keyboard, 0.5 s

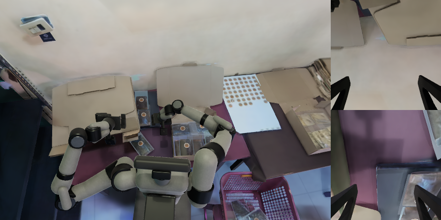R -26 1141 586, -15 98 8, -98 -14 -12, 74. L -237 848 479, 8 61 79, -100 4 7, 89. Camera 1263, 1 86 52, 100 -1 0

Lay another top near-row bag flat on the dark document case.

R> d23 r5 s18 l2
